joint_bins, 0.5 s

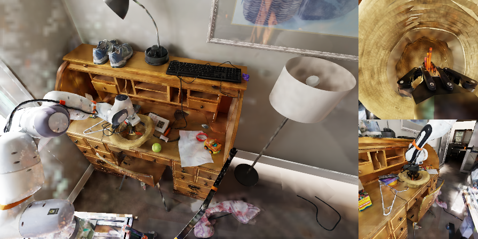R joints 10 38 -24 -109 23 143 57, 615 -150 49, 0 -2 -100, 100 9 0, 19. Camera -104 -503 1028, 66 3 -75, 5 -100 0

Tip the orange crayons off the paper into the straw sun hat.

127 128 129 127 127 129 129 0
